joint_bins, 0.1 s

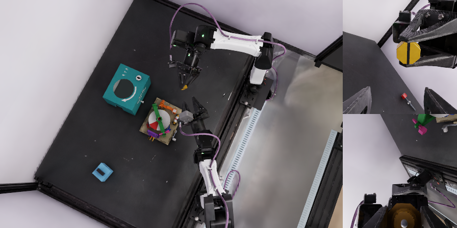R joints 14 99 97 -75 -60 43, 299 -80 277, -10 86 -49, -42 -48 -77, 25. L joints -58 78 33 46 -12 -39, 251 -33 252, 69 -72 1, -56 -53 63, 44. Camera 192 275 1369, 9 -20 -98, -90 -43 0

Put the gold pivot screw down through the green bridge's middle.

128 128 128 128 128 128 0 128 128 128 128 128 128 130
